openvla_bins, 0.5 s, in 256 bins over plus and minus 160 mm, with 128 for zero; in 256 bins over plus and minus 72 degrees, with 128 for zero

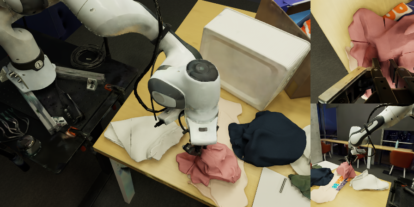R 149 154 747, 14 66 74, 74 -56 37, 19. Camera 794, 0 -61 -79

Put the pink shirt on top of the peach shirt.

126 118 117 128 128 128 176
